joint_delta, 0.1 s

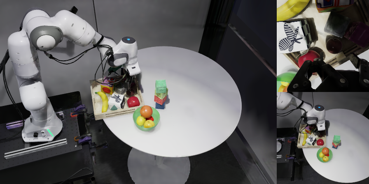R joints 9 8 1 -135 -1 143 52, 508 92 93, 0 -1 -100, 62 78 -1, 66. Camera 282 -898 1222, 17 63 -76, 96 -27 0

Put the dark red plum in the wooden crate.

R499439500520510420491518
